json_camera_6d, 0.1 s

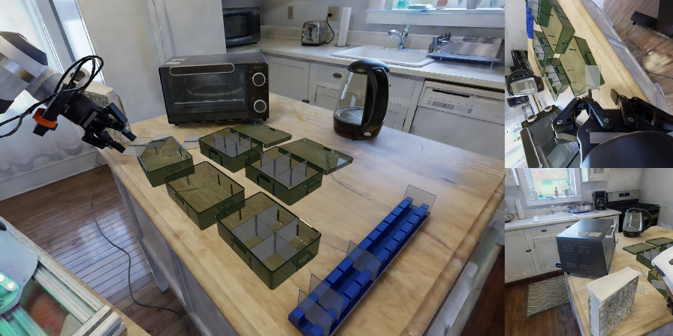R -350 -69 731, 70 60 39, -72 59 36, 50. Camera 384, -4 -84 -54
{"arm": {"position": [-0.350, -0.069, 0.731], "rotation": [0.012, 0.532, -0.846, -0.718, 0.594, 0.363], "gripper": 0.050}}

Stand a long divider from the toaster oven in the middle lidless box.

{"arm": {"position": [-0.346, -0.078, 0.741], "rotation": [0.021, 0.543, -0.839, -0.603, 0.676, 0.423], "gripper": 0.041}}
